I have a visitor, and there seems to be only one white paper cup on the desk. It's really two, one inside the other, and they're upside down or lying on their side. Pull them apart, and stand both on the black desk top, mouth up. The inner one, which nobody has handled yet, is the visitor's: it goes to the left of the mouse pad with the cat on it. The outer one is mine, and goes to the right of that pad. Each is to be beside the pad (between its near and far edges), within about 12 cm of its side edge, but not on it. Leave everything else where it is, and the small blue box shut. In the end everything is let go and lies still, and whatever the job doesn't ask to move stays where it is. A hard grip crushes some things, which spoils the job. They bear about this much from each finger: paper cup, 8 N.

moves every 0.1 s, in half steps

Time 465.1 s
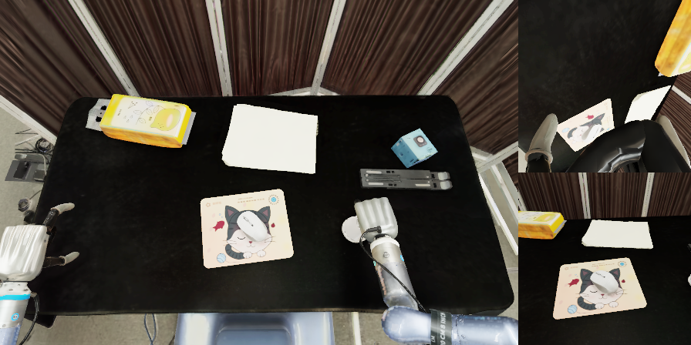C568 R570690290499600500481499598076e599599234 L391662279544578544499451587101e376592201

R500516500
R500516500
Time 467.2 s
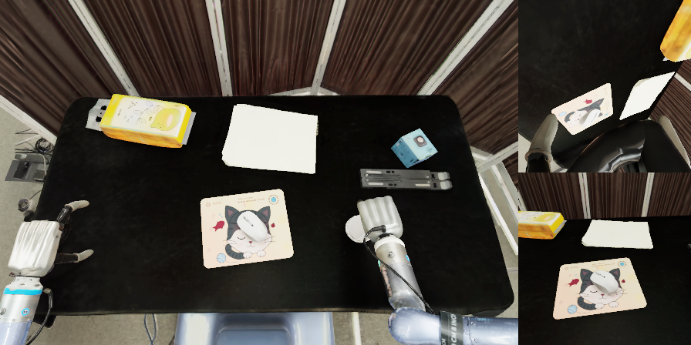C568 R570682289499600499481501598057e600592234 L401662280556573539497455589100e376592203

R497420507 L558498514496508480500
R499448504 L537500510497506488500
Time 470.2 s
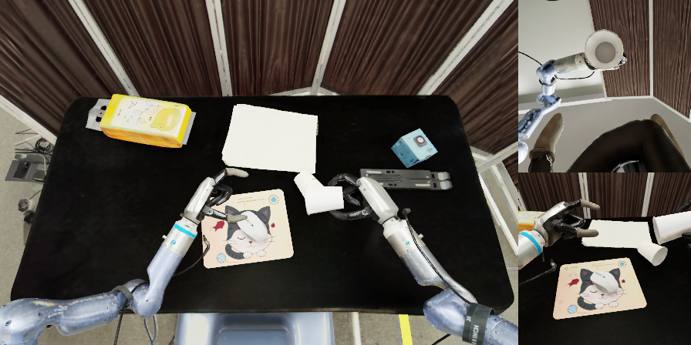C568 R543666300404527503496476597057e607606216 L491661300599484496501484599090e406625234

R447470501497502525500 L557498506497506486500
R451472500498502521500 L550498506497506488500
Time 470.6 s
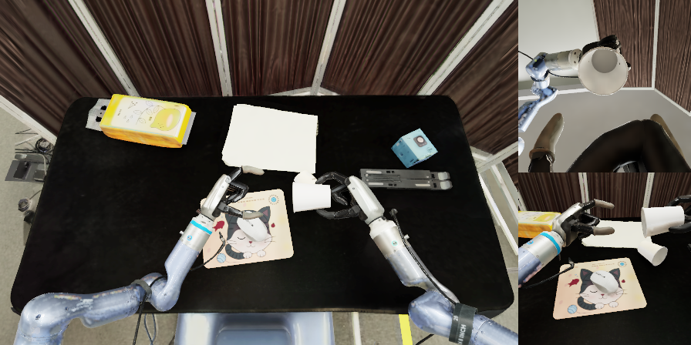C568 R535662300401514504501479598057e606609216 L500661301597476493503485599089e413628236

R476482501499500513500 L524498499
R478484501500500510500 L516498501
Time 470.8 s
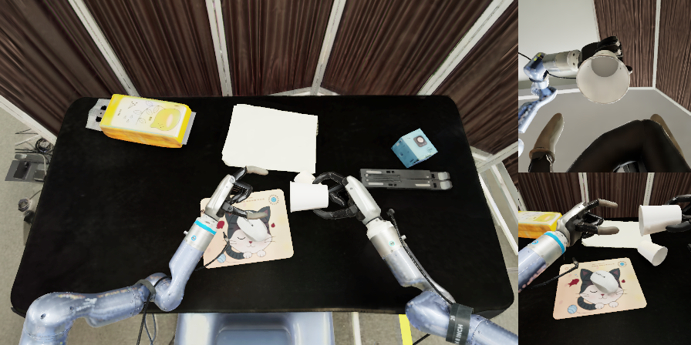C568 R533662300401511504501480598057e606610216 L502661301597476493503485599089e414629236

R480484500500500510500 L513498501498502498500
R482486502502500508500 L513498501
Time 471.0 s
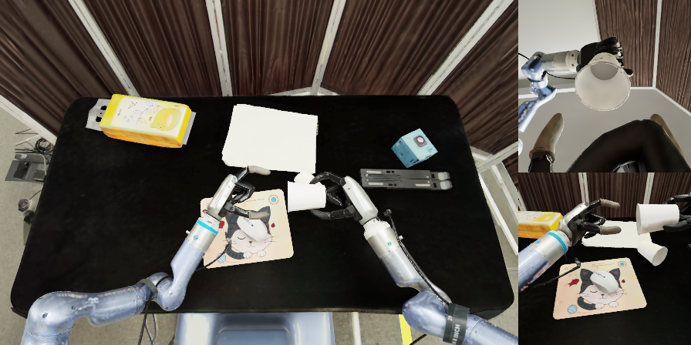C568 R532661300400509504502481598057e605611216 L503661301597475493504486599089e415629236

R484486501502502508500 L512498499
R484484501502502508500 L512498499
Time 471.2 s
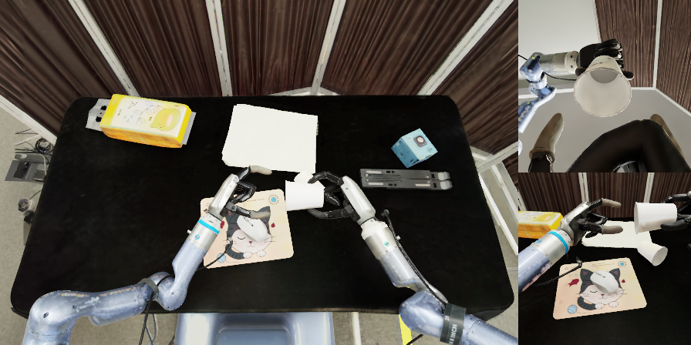C568 R530661300400507504503481598057e605612216 L504660301597475493504486599089e415629237

R486486501500500508500 L512500499
R492488502 L508500500
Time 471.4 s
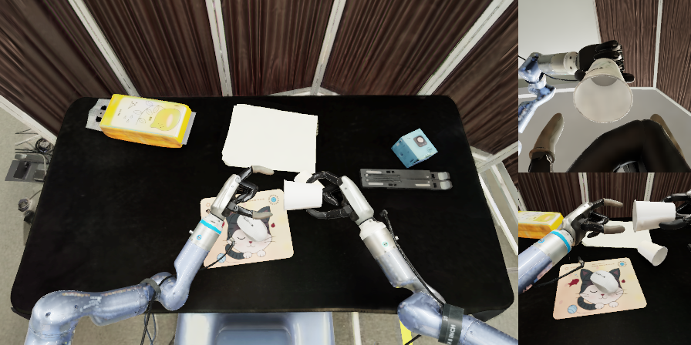C568 R529660300400504504503481598057e605612216 L505660301597475493504486599089e416629237

R495492503
R497494503
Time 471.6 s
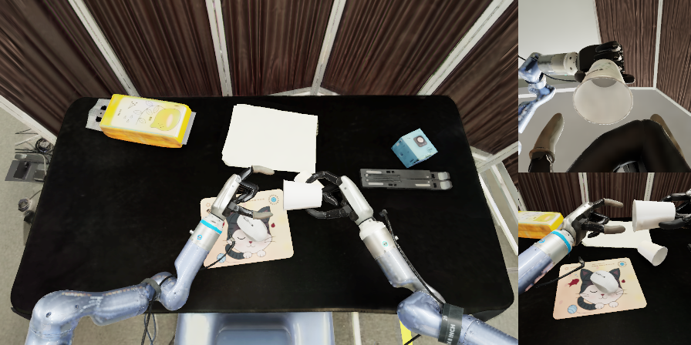C568 R529660300400504504503482598057e605612217 L505660301597475493504486599089e416629237

R497494503
R498494502
R498494500
R498494500
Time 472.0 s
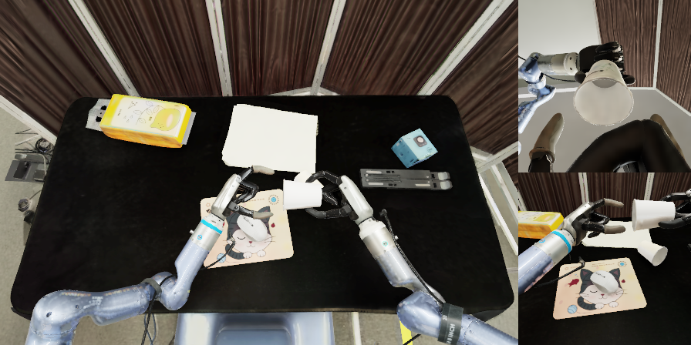C568 R529659300400504504503481598057e605612217 L505660301597475493504486599089e416629237

R498496500
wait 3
L518498498
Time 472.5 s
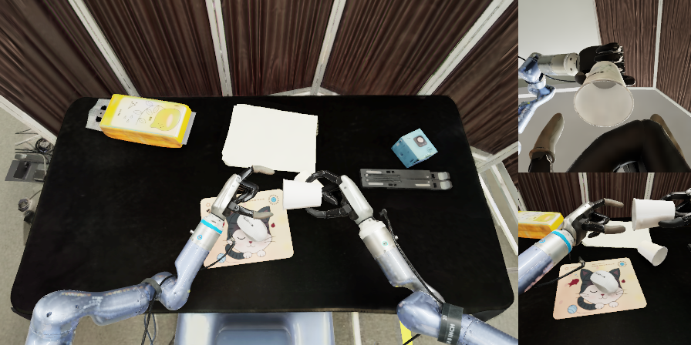C568 R529659300400503504503481598057e605612217 L506660301597475493504486599089e416629237

L532496497
L536496494
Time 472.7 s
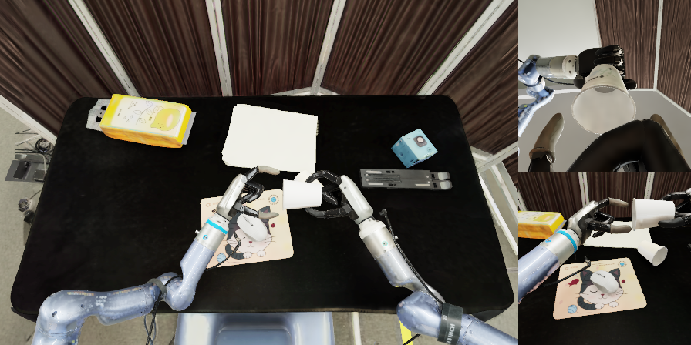C568 R529659300400503504503481598057e605612217 L509660301597475493504486599089e418630237

L526496497
L522498497
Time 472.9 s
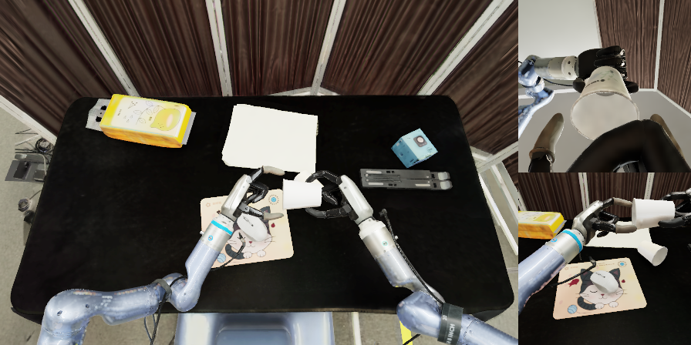C568 R529659300400503504503481598057e605612217 L512660300597475493504486599089e420631237

L518498500
L516498499
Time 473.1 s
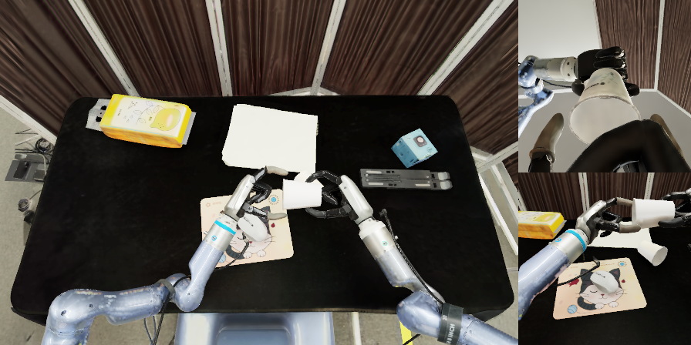C568 R529659300400503504503481598057e605612217 L514660300597475493504486599089e421631237

L514498499
L510498500e515494511
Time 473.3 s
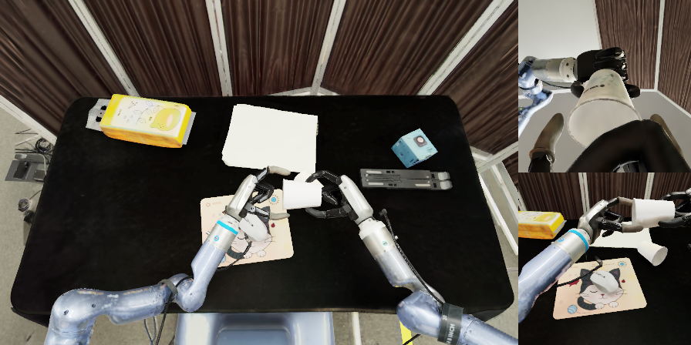C568 R529659300400503504503481598057e605612217 L515659300597475493504486599089e422631238

L504500499500498500479e511494512
L498500500502498502479
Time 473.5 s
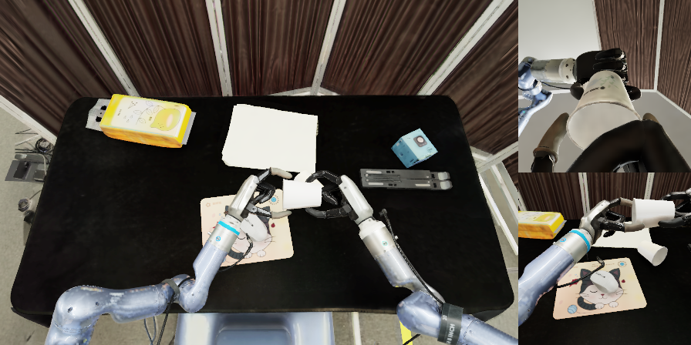C568 R529659300400503504503481598057e605612217 L516660300597475493504486599076e423631239

L498498500500500500494
hold
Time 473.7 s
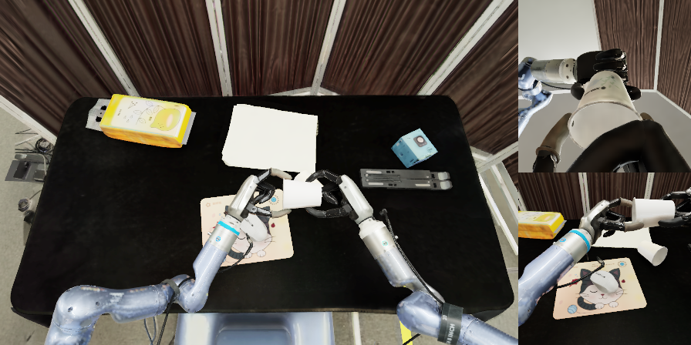C568 R529659300400503504504481598057e605612217 L516660300597475493503486599068e423630239

hold
hold
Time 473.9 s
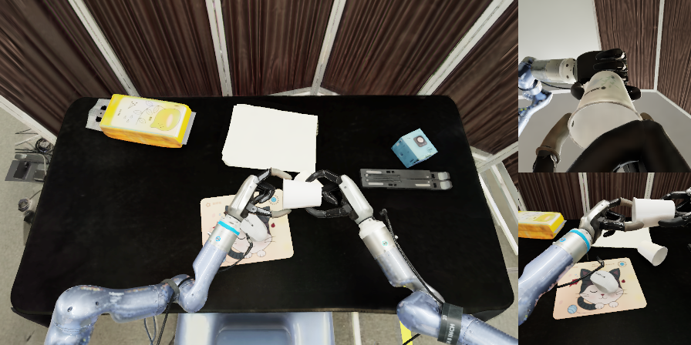C568 R529659300400503504504481598057e605612217 L515659300597475493504486599068e423630239

hold
L498498500501498506500
L500494500501496512500
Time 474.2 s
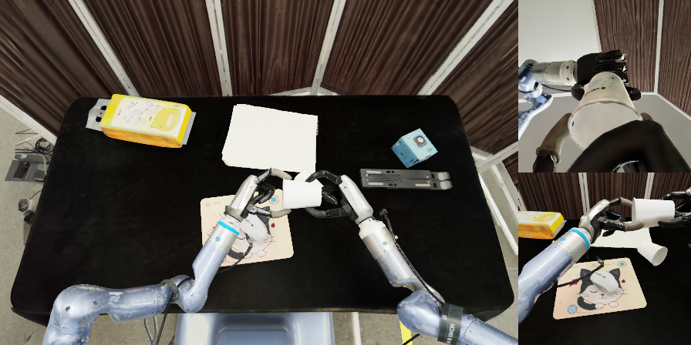C568 R528659300400503504503481598057e605612217 L515659300598479494503485599068e423630239

L500492500501496512500
L500490500500498510500
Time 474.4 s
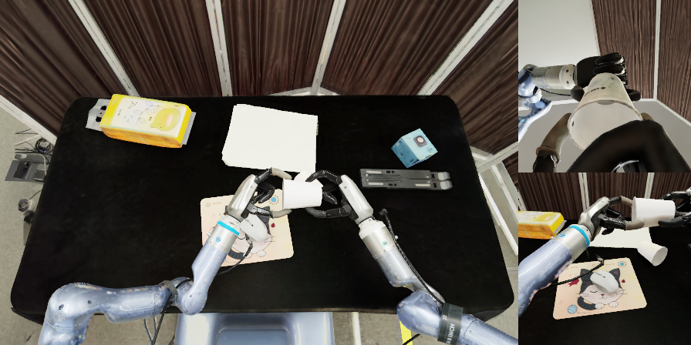C568 R528659300400503504503481598057e605612217 L515659300599484495503485599068e421629240

L500494500
L500496500
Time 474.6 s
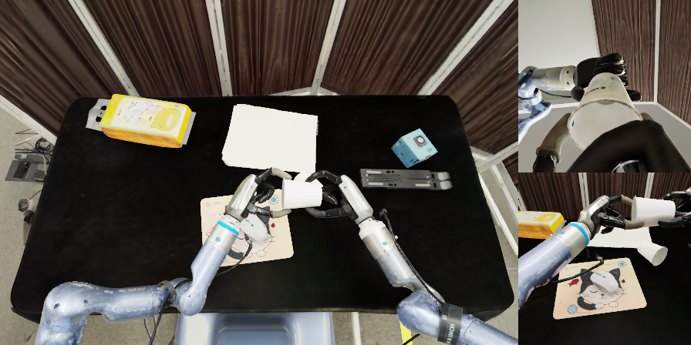C568 R528659300400503504503481598057e605612217 L515659300599485495503485599068e421628240

hold
hold
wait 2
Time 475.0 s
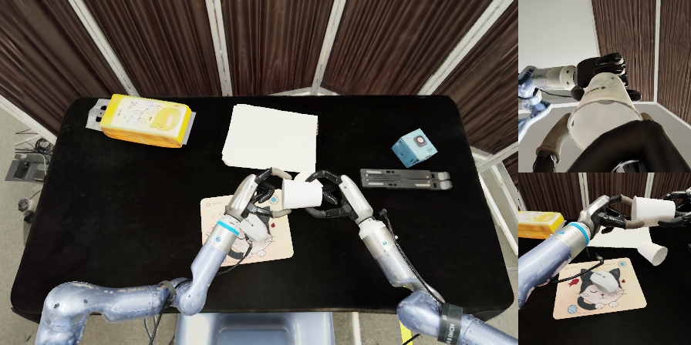C568 R528659300400503504503481598057e605612217 L515659300599485495503486599068e421628240

R500500500500500498523
R500500500500500498523
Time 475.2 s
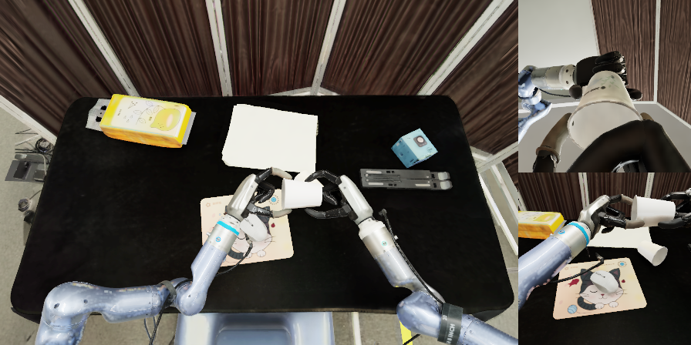C568 R528659300400504504503481598065e605612217 L516658300599485495503485599068e421628240

R500498500500500502511
R502496502
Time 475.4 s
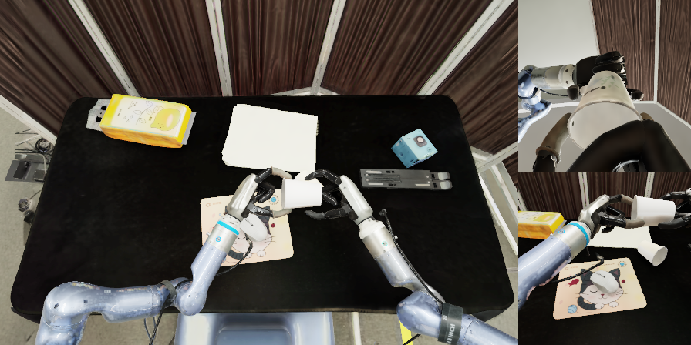C568 R528659300400503504503481598070e605612217 L516658300599485495503485599068e421628240

hold
hold
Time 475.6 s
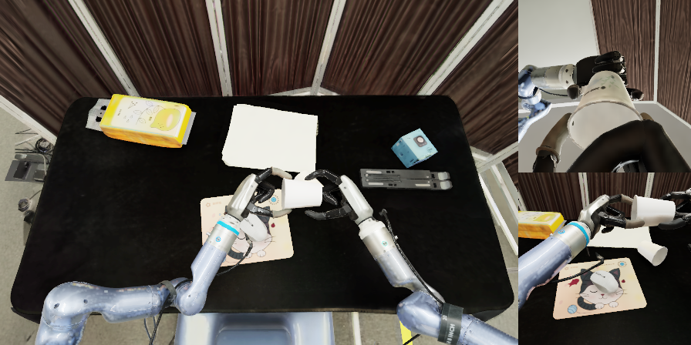C568 R528659300400504504503481598070e605612217 L516658300599485495503485599068e421628240

hold
R516498501 L473500500501500504500
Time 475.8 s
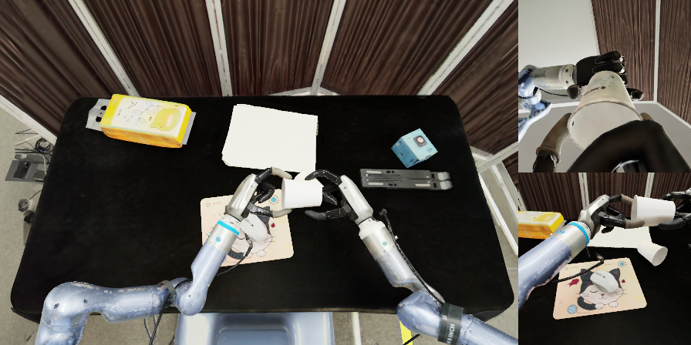C568 R529659300400503504503481598070e605612217 L515658300599485495503485599068e420627240

R535498499 L447502499502502508500
R554492497 L458510497506506519500
